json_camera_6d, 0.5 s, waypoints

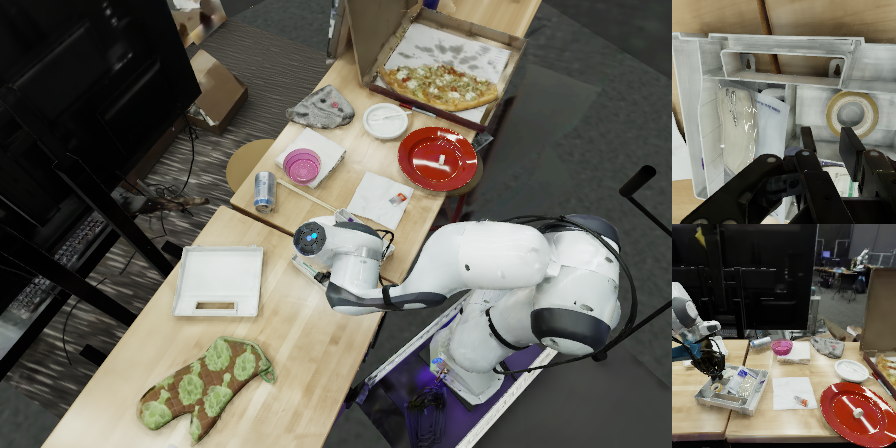R 9 111 1158, 18 24 95, -63 77 -8, 25. Camera 1169, 0 -46 -89
{"arm": {"position": [0.009, 0.111, 1.158], "rotation": [0.757, 0.584, -0.293, -0.627, 0.775, -0.078], "gripper": 0.025}}

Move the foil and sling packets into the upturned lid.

{"arm": {"position": [0.013, 0.100, 1.168], "rotation": [0.752, 0.582, -0.310, -0.447, 0.795, 0.409], "gripper": 0.025}}
